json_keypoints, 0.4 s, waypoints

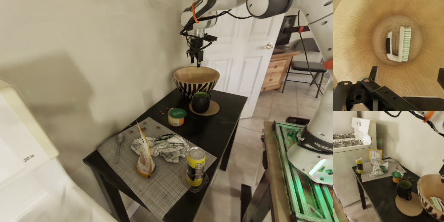R 566 -429 211, 0 -1 -100, -64 77 -1, 88. Camera 306 577 549, 36 -75 -55, -91 -40 -5
{"arm": {"points": [566.3, -428.1, 330.8, 601.2, -470.4, 211.2, 531.8, -387.6, 210.5]}}

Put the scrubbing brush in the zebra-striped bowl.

{"arm": {"points": [567.2, -430.6, 335.6, 601.6, -472.0, 215.5, 531.9, -389.0, 215.8]}}
